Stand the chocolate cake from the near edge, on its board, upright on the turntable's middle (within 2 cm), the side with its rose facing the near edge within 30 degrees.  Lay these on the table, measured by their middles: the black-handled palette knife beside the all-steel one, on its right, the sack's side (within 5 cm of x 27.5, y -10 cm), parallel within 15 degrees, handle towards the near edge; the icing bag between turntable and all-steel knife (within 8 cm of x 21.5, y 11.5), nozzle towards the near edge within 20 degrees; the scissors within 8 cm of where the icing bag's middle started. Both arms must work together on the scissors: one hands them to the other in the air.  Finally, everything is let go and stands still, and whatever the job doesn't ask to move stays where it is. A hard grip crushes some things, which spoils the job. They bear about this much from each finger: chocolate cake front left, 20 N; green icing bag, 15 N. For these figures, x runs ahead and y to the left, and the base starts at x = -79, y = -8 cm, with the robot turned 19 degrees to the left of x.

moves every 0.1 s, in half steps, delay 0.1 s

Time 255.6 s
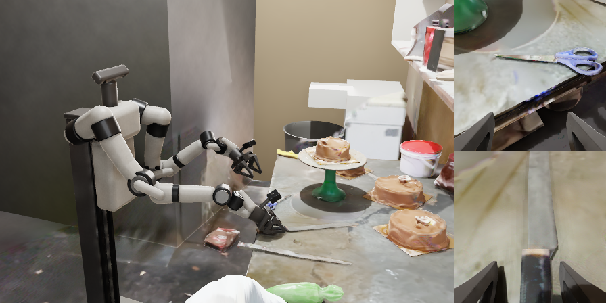C520 R551718640582555517521499402049e427674641 L532701721568550446438500422058e419706747

R500510496
R498512496
R500500500500500500500
R500500500
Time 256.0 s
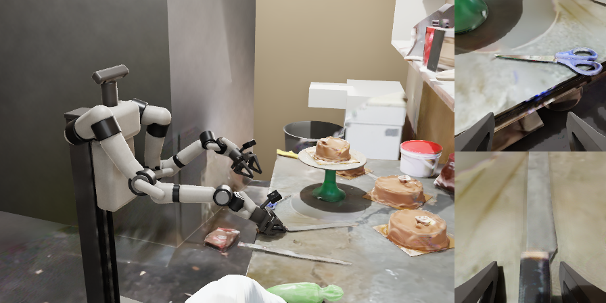C520 R552718640583554517521499402049e427673641 L532701721568550446438500422058e419706747

hold
hold
R499502498500500500460
R499502498500500500460
R498502496501502502466
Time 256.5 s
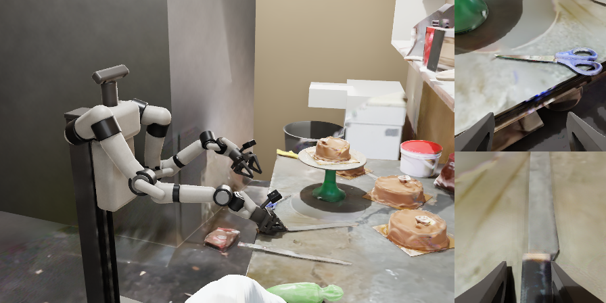C520 R552718641583554517521499402022e427673641 L532701721568550446438500422058e419706747

R498500496501502502479
R499498498500502500479
R499500498500500500479
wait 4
R498474496
R498450496500502500490
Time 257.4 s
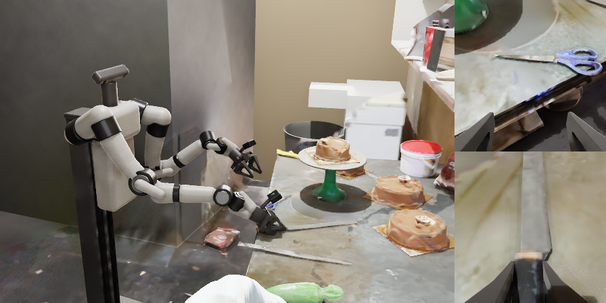C520 R552718641582555517521500402022e427674641 L532701721568550446438500422058e419706747

R495436478499506498490
R493432464499510498490
R476458427499518498490
R466482399499526498490
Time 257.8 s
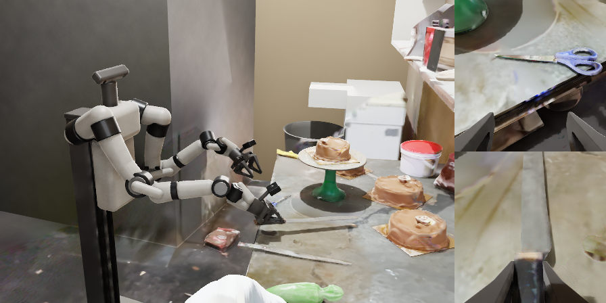C520 R549707634583554513515501401022e424675637 L532701721568550446438500422058e419706747

R458498376497532499490
R452510377499532503490
R452500379500530500490
R454494378499530498490
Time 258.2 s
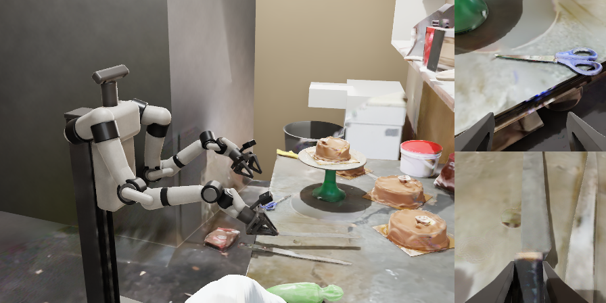C520 R540709609583555493492501400022e418679633 L532701721568550446438500422058e419706747

R458492383499530498490
R459496389497528499490
R475522430497518499490
R487548466500510500490
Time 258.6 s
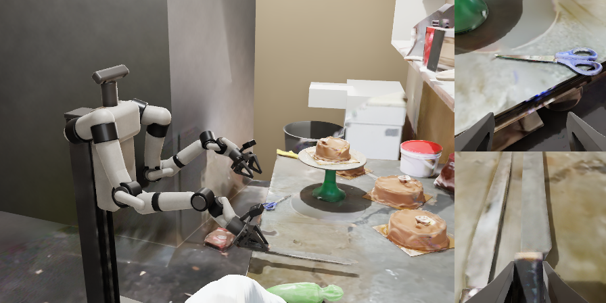C520 R532709586581554477473500404022e415680631 L532701721568550446438500422058e419706747

R496548491
R500534500
R504510500499500498523
R504498500499500498523
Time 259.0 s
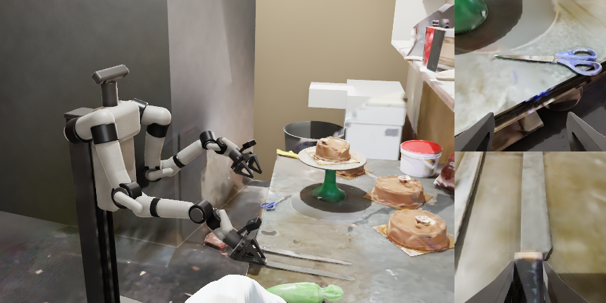C520 R531718585580555476471500404023e415681631 L532701721568550446438500422058e419706746

R502496499499500498520
hold
R502494499
R504492498
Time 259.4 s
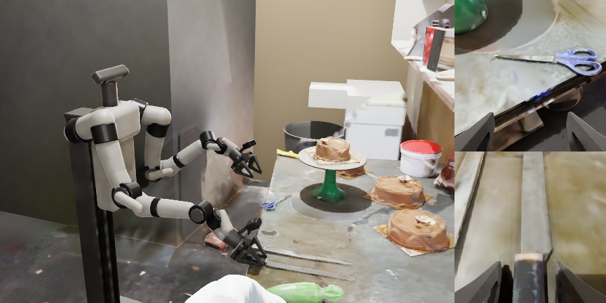C520 R531718585580554476471500404043e415681631 L532701721568550446438500422058e419706746

R502494499
hold
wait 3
R496474502
R493452503
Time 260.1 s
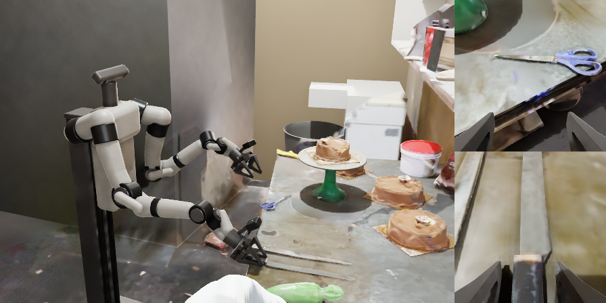C520 R531717586581554476471500404043e414681631 L532701721568550446438500422058e419706746

R475428507500498500516
R455420507498498501516
R425448514497494499509
R399490519500492500500
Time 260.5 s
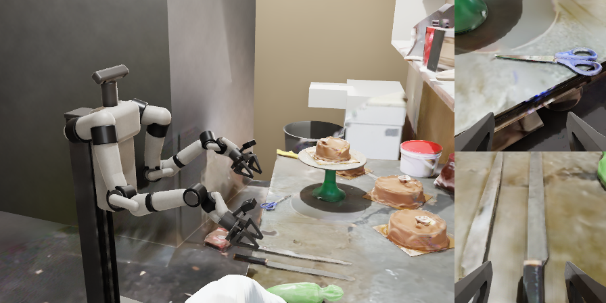C520 R525698589583551478475500403059e406685629 L532701721568550446438500422058e419706747

R381518518501492502500
R383518522501492502500
R392508529500490500500
R397506529500488500500
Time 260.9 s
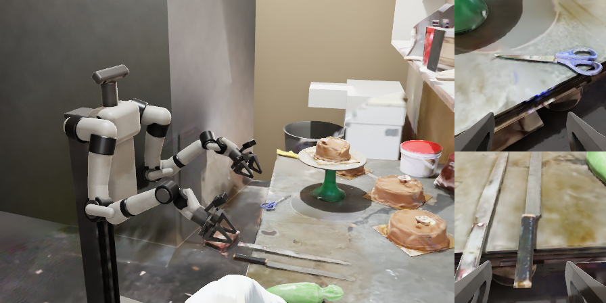C520 R502698592585549481479499402059e387694629 L532701721568550446438500422058e419706747

R419510525501490502500
R441512520501492502500
R471510518503494501500
R491502509
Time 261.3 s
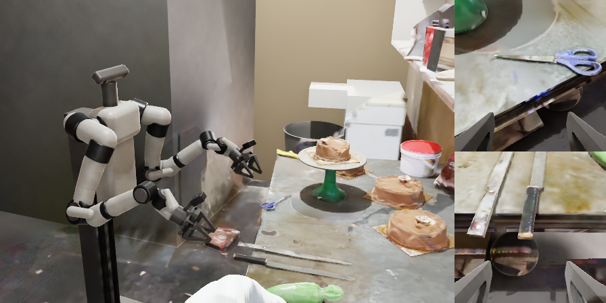C520 R489700594586549484482499402059e374697630 L532701721568550446438500422058e419706746

R500500509
R501498508
R501498508
R501498508
R501498506
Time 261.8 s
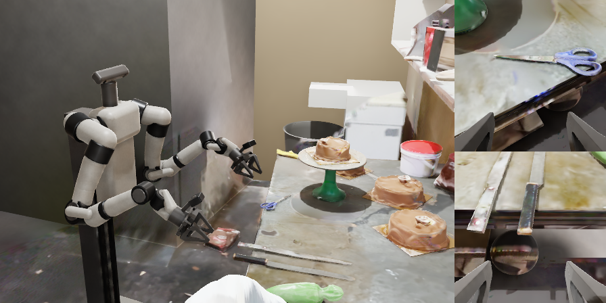C520 R489700594586549485483499402059e373697630 L532701721568550446438500422058e419706746

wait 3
B502494499
B502489497
B503484496
B504482496
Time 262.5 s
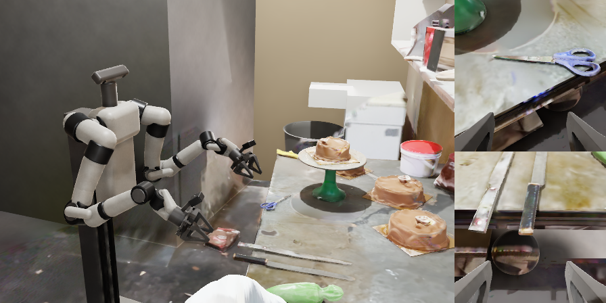C520 R488700593586549485483500401059e372697629 L531701719567550446437500422058e419706745

B504481495
B504481495
B503481495
B503481495
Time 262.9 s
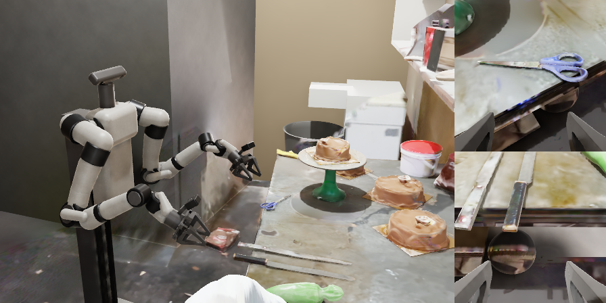C520 R485700587586549484482500402059e370697624 L530701713567550445437500423058e418706740

B503481495
B504481495
B504481495
B504481495
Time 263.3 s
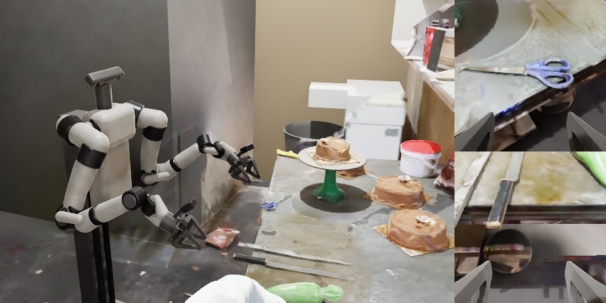C520 R483700581585549483481500402059e368697620 L529701706566550444436500423058e417706735

B504481495
B503481495
B503481495
B503482495
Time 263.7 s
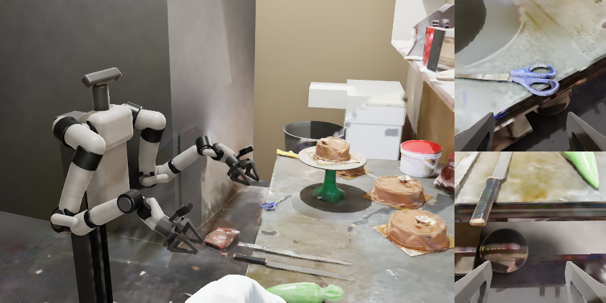C520 R480700576585549482480500402059e365697615 L528701700566550444435500424058e416706730

B504482495
B504482495
B504481495
B503481495
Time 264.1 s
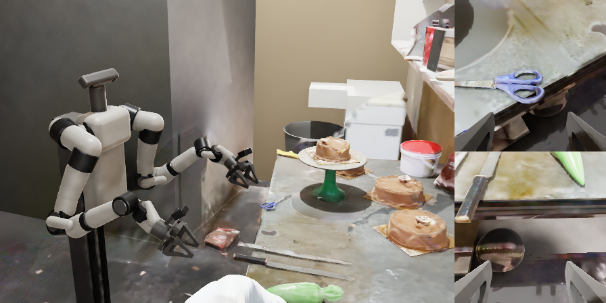C520 R477700570585549481479500402059e363697611 L526701694565550443434500425058e415706725

B503481495
B503481495
B503481495
B503481495
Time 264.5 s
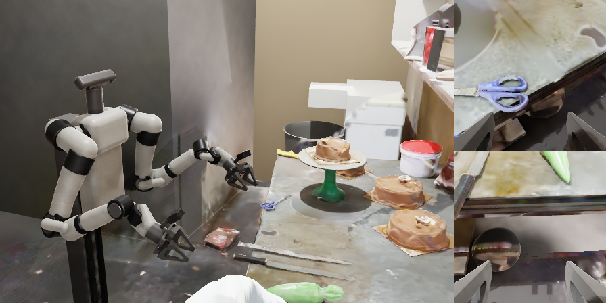C520 R474700564585549480478500402059e361697606 L525701688564550442433500426058e413706720

B503481495
B503481496
B503481496
B503481495
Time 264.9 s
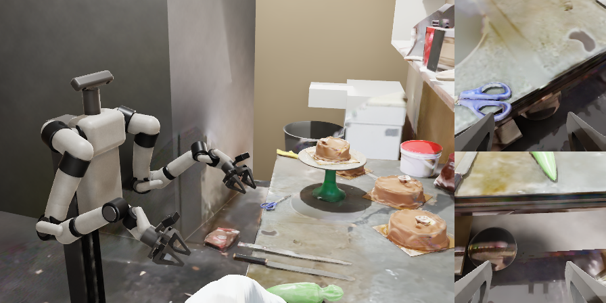C520 R472700559585549480477500403059e358697602 L523701682564550442432500426058e412706715

B503481495
B503481495
B503481495
B503481495
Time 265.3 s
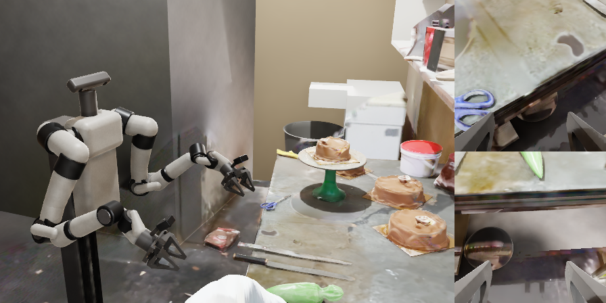C520 R469700553584549479476500403059e356697597 L522701675563550441432500427058e411706710

B503481495
B502481495
B502481495
B502481495
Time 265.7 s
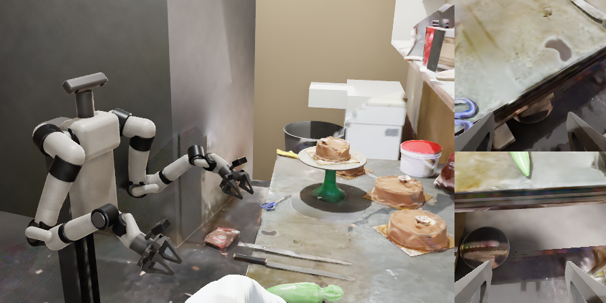C520 R466700547584549478475500403059e354697593 L520701669562550440431500428058e410706705

B502481495
B502481495
B502481495
B501481495
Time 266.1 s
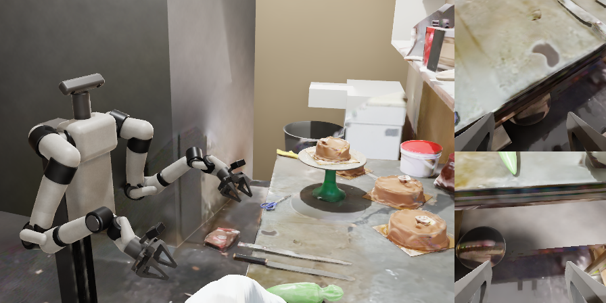C520 R463700542584549477474500404059e351697589 L518701663562550439430500429058e409706700

B501481495
B501481495
B501481495
B502481495
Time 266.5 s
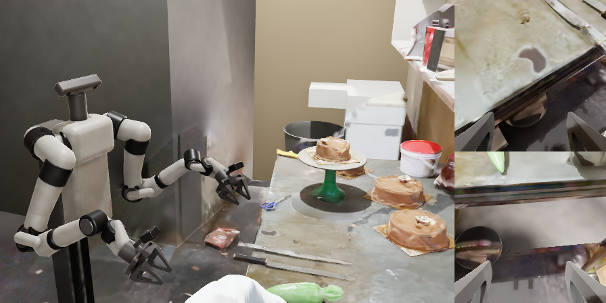C520 R460700536584549476473500404059e348697584 L516701657561550439429500429058e407706695

B502481495
B502481495
B501486497
B500490498
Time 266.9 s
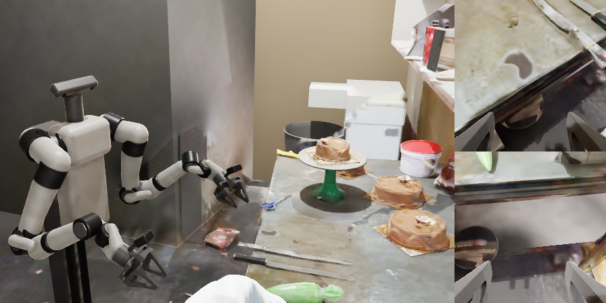C520 R457700531583549475472500404059e346697581 L515701651560550438429500430058e406706691

B499495499
hold
hold
hold
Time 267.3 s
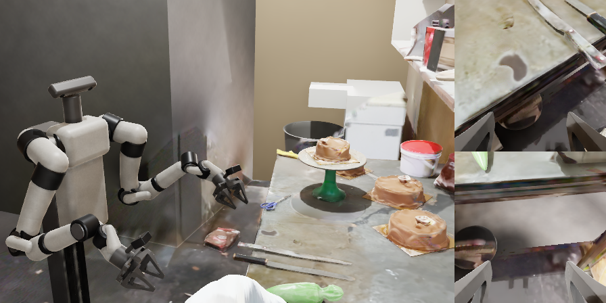C520 R456700530583549475471500404059e345697579 L514701650560550438428500430058e405706689

L511502514500486500523
L523506530500472500523
L536510551501454502512
L544512560499442503500
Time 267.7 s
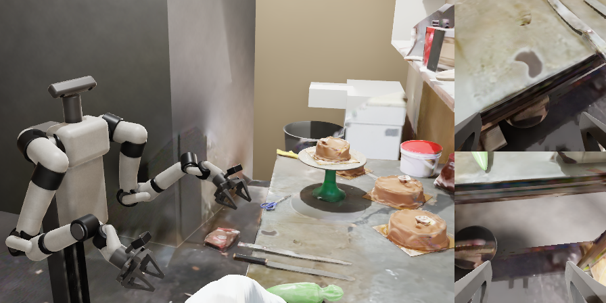C520 R456700530583549475471500404059e345697579 L518702657571551451443501418080e405706683

L547510563498438501500
L548512560498438501500
L547512563498438501500
L549510561497440502500
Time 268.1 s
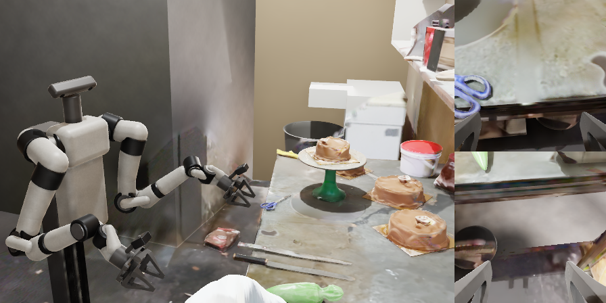C520 R456700530583549475472500404059e345697579 L527706671584553487485501401080e408703666

L548506564497440499500
L547504558497440499500
L537502538497454499500
L531496523497468499500e541462471
